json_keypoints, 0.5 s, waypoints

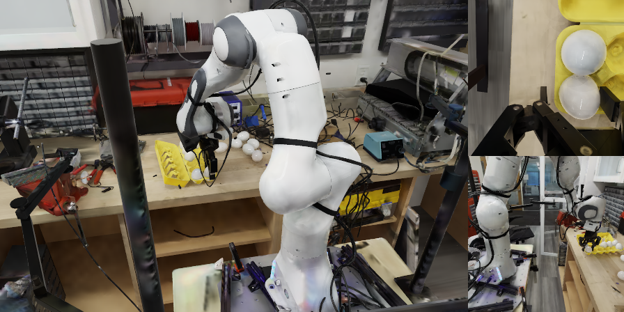R 519 162 39, -1 0 -100, 99 12 -1, 62. Camera -585 289 772, 84 -17 -51, -20 -98 0
{"arm": {"points": [520.2, 162.7, 159.2, 478.3, 157.5, 39.5, 560.1, 167.3, 38.8]}}

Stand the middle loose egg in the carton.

{"arm": {"points": [524.3, 164.1, 162.8, 483.9, 158.9, 42.8, 565.0, 168.5, 42.8]}}
